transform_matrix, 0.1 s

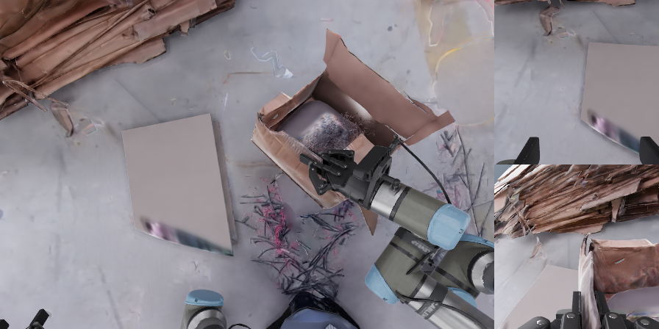R 505 -106 390, 64 61 -47, 41 -78 -47, 15. L 351 535 537, 45 -2 -89, 1 -100 2, 88. Camera 511 -35 1110, 2 9 -100, -27 -96 -10
right matrix: 0.655 0.408 0.636 0.505 -0.106 -0.784 0.611 -0.106 0.748 -0.468 -0.471 0.390; gripper: 0.015
left matrix: 0.893 0.007 0.450 0.351 0.016 -1.000 -0.016 0.535 0.450 0.022 -0.893 0.537; gripper: 0.088

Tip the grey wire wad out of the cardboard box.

right matrix: 0.652 0.395 0.647 0.505 -0.122 -0.788 0.604 -0.102 0.749 -0.473 -0.465 0.398; gripper: 0.000
left matrix: 0.893 0.007 0.451 0.351 0.016 -1.000 -0.016 0.537 0.451 0.022 -0.892 0.540
